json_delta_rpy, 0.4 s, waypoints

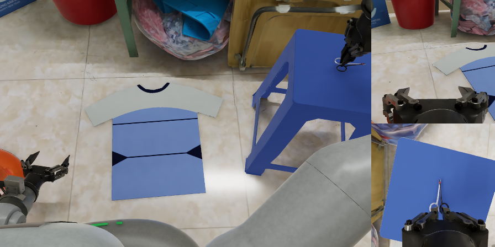R 517 -591 470, 0 0 -100, -100 -4 0, 8. L 435 214 138, 82 -13 -56, -17 -99 -2, 97. Camera 24 -187 1167, 44 -2 -90, -4 -100 0

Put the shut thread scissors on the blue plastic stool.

{"right": {"position": {"x": 0.5, "y": -4.4, "z": -13.0}, "rotation": {"roll": -0.3, "pitch": 0.1, "yaw": -0.1}, "grip": 0.00}}
